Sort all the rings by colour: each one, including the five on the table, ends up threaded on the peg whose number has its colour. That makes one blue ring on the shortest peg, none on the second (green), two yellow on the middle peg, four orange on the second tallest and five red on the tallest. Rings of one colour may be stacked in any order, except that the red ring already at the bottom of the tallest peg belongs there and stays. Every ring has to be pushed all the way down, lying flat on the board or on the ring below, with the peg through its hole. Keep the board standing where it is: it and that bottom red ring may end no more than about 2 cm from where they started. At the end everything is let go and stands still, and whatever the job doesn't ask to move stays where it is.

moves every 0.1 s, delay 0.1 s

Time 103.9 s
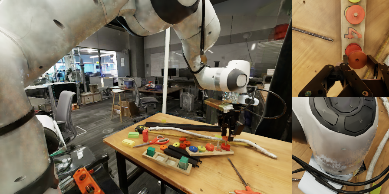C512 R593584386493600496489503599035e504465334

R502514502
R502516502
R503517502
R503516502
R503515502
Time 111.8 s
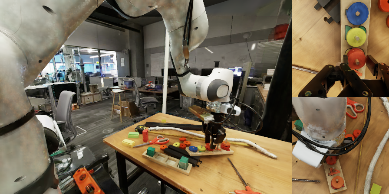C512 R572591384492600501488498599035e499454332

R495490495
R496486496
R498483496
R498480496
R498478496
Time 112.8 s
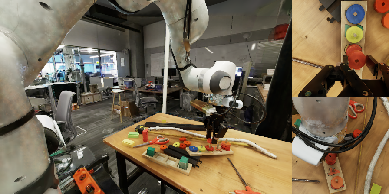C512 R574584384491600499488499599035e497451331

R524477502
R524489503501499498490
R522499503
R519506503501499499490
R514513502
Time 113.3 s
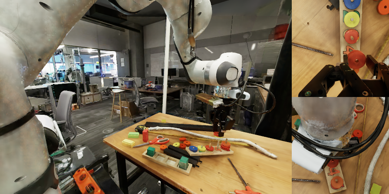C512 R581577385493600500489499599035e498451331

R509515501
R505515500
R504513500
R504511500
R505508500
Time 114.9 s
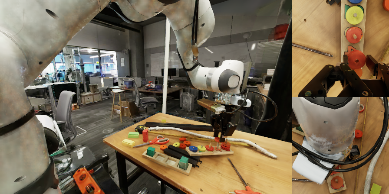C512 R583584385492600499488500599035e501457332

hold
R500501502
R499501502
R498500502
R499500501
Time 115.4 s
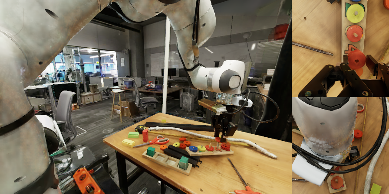C512 R583584385492600500487499599035e501457332

hold
hold
hold
R499500499
R498500499
R498500499
R498500499
R498500499
R498500499
R498500499
R498500499
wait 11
R499499499
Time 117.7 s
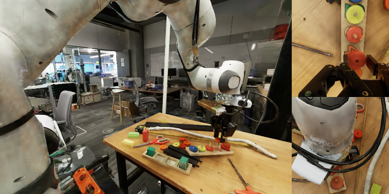C512 R583584385492600500487499599035e501457332

hold
hold
hold
hold
hold
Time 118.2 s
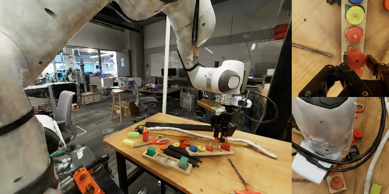C512 R583584385492600500488499599035e501456332

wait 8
R501502500
R501503500
R501504500
R501505500
R501505500
R501506500
R501506500
R501507500
R502510499
R502512499500500499490
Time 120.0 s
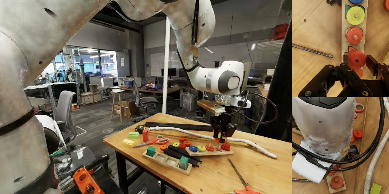C512 R582585385492600500488499599035e501456332

R502512499
R502514499
R502515500
R503515500
R503516500
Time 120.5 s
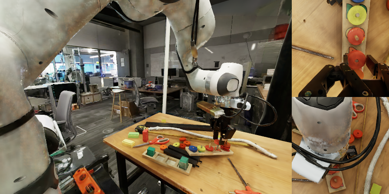C512 R582587384493600500487499599035e501457332

R503516501
R503515501
R504516501
R504516501
R504515501
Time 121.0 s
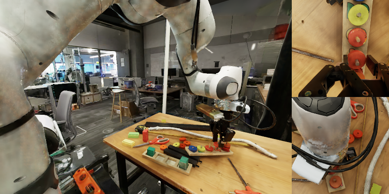C512 R581590384493600500488499599035e502458332

R504516501
R504516502
R505514502
R505513502
R505512502
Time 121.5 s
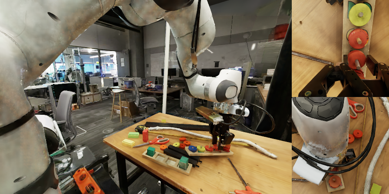C512 R581593384493600500488499599035e502460332

R505512502
R506512502
R506511502
R506510503
R506509503
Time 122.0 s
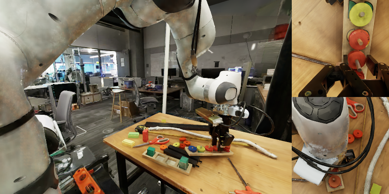C512 R581594384493600500488499599035e503460332

R506508503
R506508503
R506508503
R506508503
R500500500
R500500500
hold
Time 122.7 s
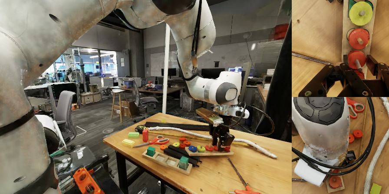C512 R581595384493600501488498599035e503461333

hold
R499500500500500500519
R499500500500500500519
R499500500500500500519
R500500500500500500512
hold
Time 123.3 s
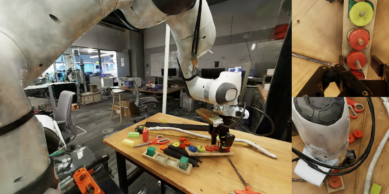C512 R581595384493600501488498599052e503461333

hold
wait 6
R494494499500501500506
R489489498500501501506
R482489497500502501506
R477489496
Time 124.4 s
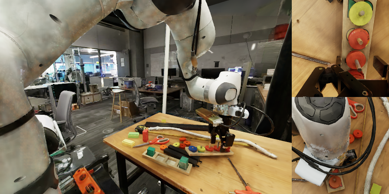C512 R581594384493600500488499599060e503461333

R474490495
R475491495501503500500
R478495495
R481498495
R483501496
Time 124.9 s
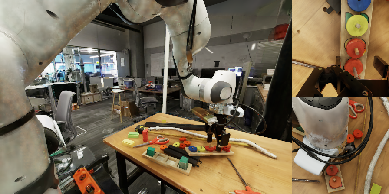C512 R576593384494600501489499599060e501457333

R485501497
R486500497
R487498496500502502500
R488496497
R490495497
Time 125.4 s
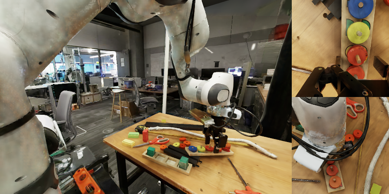C512 R574595384494600500490499599060e500457333

R490495497
R491495497
R491495497
R492495497
R494495498
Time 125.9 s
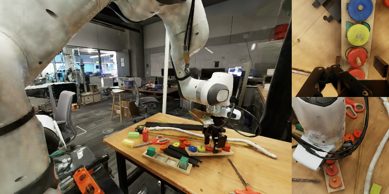C512 R573595383493600501491499600060e500456333

R496496499
R498498499
hold
hold
hold
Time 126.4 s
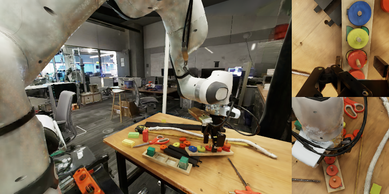C512 R571594383493600501491499600060e499454332

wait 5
R501501501
R501501501
R501501501
R501501501
R501501501
R501501501
R501501501
R501501501
R501501502
R501501503
R501502503500500500460
R501502502500500500460
R501502501500500500460
R501502501500500500460
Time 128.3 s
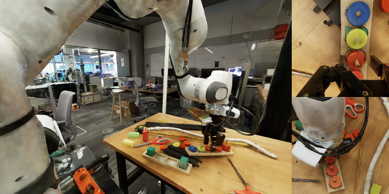C512 R571594384492600501491499600044e499455333

R501502501500500500461
R500502500500500500465
R500502500500500500465
R500501500500500500465
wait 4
R497498498
R494494496499500501490
R494490495
R494486495
R495481495
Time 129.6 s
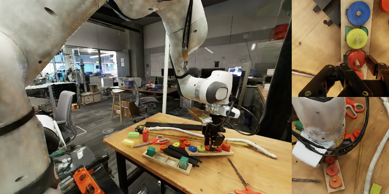C512 R571594384492600500491499600035e499455333

R496477495
R496474496
R497473496
R496473495
R496473495
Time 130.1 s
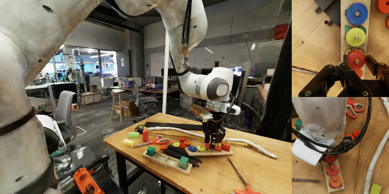C512 R572590384491600500491499600035e498453332

R498471495
R500469494
R513467496
R522468498501500499490
R523473499
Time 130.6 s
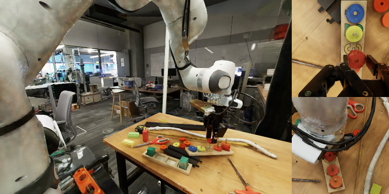C512 R574583384492600500491500600035e496450331

R524483500502500499490
R522493501502499499490
R520500502
R514507501
R509510500
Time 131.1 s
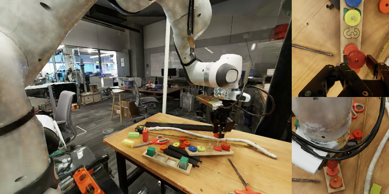C512 R582579385494600501491499600035e498452331

R505510499
R504509499
R504507499
R504505499
R502502498
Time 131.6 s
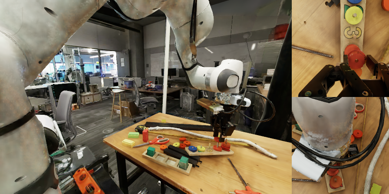C512 R582583385493600500491499600035e500455332

R501500498501500500490
R502498498
R502497498
R502497498
R502497498
R502497498
R502497498
R502497498
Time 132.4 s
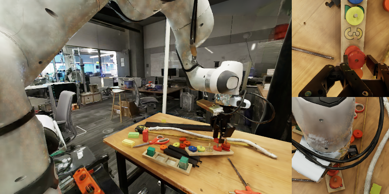C512 R582585384492600500491500600035e500456332

R502497499
R501497500
R500497501
R499497502
R498497502
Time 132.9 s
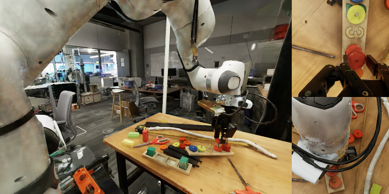C512 R583584384492600500491499600035e500456332

R498497501
R498498501
R498498500
R498499499
R498500498
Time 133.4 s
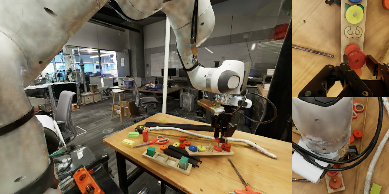C512 R583584384493600501491498600035e500456332

R498500498
R498501498
R498500499
hold
hold
hold
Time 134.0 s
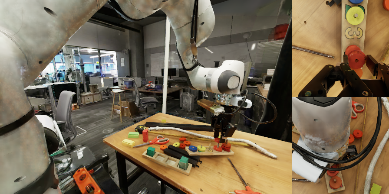C512 R582584384492600501491498600035e500455331

hold
hold
hold
R501501500
R502501500
R502501500
R502501500
R502501500
R502501500
R502501500
R502501500
R502501500
R502501501
R502501501
R502501501
R502501501
R502501501
R502501501
hold
hold
R500502500
R500502500
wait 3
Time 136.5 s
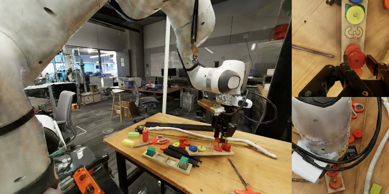C512 R583584384493600501491498600035e500456331

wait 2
R499501500
R499502499
R499503499
R499503499
R499503499
R499504499
R500504500
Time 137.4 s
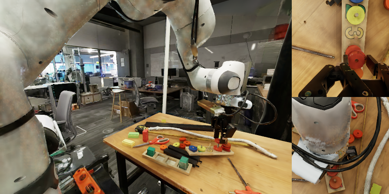C512 R582585384492600501491498600035e501456332

R500504500
R502506500
R503507500
R504508500501500498490
R504509500
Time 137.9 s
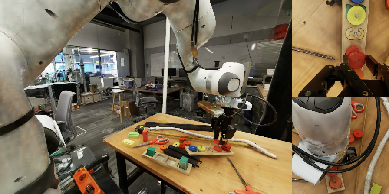C512 R582586384492600501491499600035e501457332

R503510499
R502509499
R502509499
R502509499
R502508499
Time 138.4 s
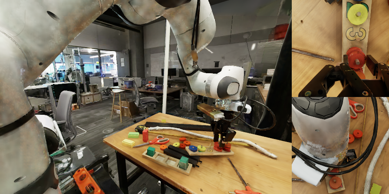C512 R582590384493600501491498600035e502459332

R502508499
R502507500
R502506500
R502506500
R502506500
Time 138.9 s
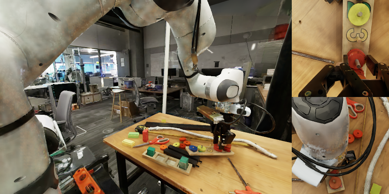C512 R582592384493600501491498600035e502460333

R502507500
R502506500
R502506500
R502506500
R501506500
R501506500
R500500500
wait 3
R499500500500500500519
R499500500500500500519
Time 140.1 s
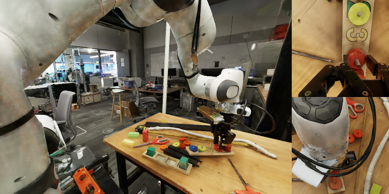C512 R583592384493600502491498600035e502460333

R499500499500500500519
R499499499500500500512
R499498500
R499497500
R499496500
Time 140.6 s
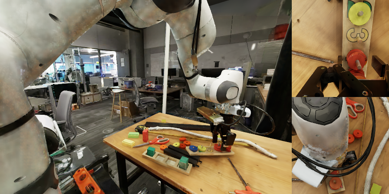C512 R583593384493600502491498600054e503460333

R499496500
R499497500
R499497499
R499497499
R499497499
R491493498500500501506
R483491497499500502506
R470491496500500502506
R461491497
R465493498501501501500
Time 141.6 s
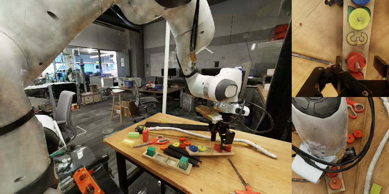C512 R580591384493600501490498600060e501458332

R465496498
R468498498
R470500498502503500500
R474500499502503500500
R478502500501503500500
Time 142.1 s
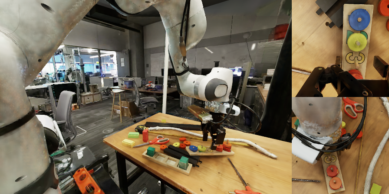C512 R570591383492600502489497599060e497452332

R482503500
R486504502
R487505503
R489506503
R490504502
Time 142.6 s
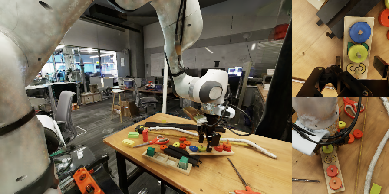C512 R565592382492600502490497599060e496450332

R491503502500503501500
R493501502
R494500503
R495499504
R495499504
R495499504
R495499504
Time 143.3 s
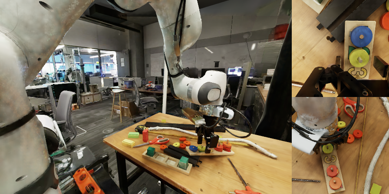C512 R563593382492600502490497599060e496450332

R496499503
R497499502
hold
hold
hold
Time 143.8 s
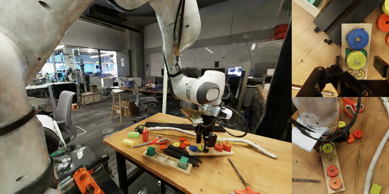C512 R562593383492600502492497600060e495449332

hold
hold
R501500500501500500460
R501500500501500500460
R501500499500499500460
R501500499500499500460
